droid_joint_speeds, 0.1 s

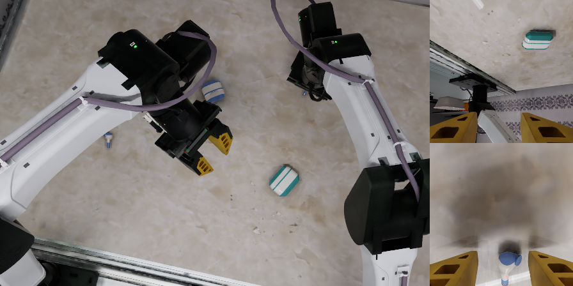R joints 20 146 127 -58 9 37, 515 -139 21, 26 -7 -96, -29 -96 -1, 37. L joints -30 112 100 -77 41 -91, 272 22 177, -31 -58 -76, 88 -48 0, 29. Camera 151 -7 779, 24 6 -97, 21 -98 -1

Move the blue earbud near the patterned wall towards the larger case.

[0.00, 0.01, 0.01, -0.01, 0.00, 0.01, 0.61, 0.00, 0.00, 0.00, 0.00, 0.00, 0.00, 0.70]
